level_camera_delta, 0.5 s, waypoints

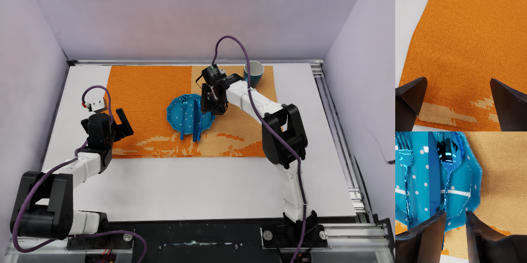R 49 891 619, -17 89 43, 98 18 2, 26. L -287 868 533, -12 47 87, 95 -19 24, 85. Camera 964, 1 86 51, 100 -1 0

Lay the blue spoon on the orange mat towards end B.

R483495515513510483500 L500500500500500500500
